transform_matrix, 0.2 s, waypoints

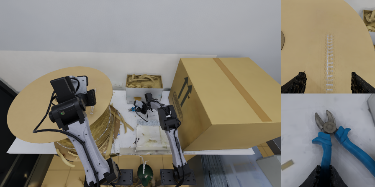R 508 62 28, 16 63 -76, 98 -20 5, 12. L 293 304 509, 78 11 -61, 14 -99 0, 53. Camera -72 57 959, 64 -2 -76, 0 -100 2
right matrix: 0.118 0.979 0.164 0.508 0.748 -0.196 0.634 0.062 0.653 0.048 -0.756 0.028; gripper: 0.012
left matrix: 0.609 0.143 0.780 0.293 0.086 -0.990 0.114 0.304 0.789 -0.002 -0.615 0.509; gripper: 0.053

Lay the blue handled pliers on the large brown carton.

right matrix: 0.074 0.977 0.198 0.514 0.722 -0.190 0.665 0.068 0.688 0.094 -0.720 0.058; gripper: 0.000
left matrix: 0.610 0.142 0.780 0.293 0.088 -0.990 0.111 0.304 0.788 0.001 -0.616 0.509; gripper: 0.054
